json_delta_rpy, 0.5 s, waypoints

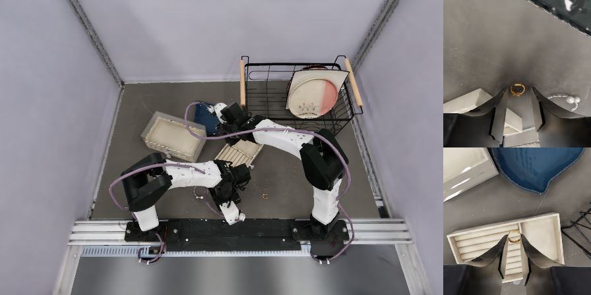R 350 20 94, 47 40 -79, 68 -74 3, 20. L 141 47 15, -9 -5 -99, -42 91 -1, 37. Camera -160 18 946, 48 3 -88, 0 -100 -3

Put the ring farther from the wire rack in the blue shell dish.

{"right": {"position": {"x": 115.5, "y": 55.1, "z": -21.7}, "rotation": {"roll": 4.1, "pitch": -2.9, "yaw": -21.5}, "grip": 0.00}, "left": {"position": {"x": 0.9, "y": 0.4, "z": 0.1}, "rotation": {"roll": 0.2, "pitch": -0.3, "yaw": 0.1}, "grip": 0.42}}
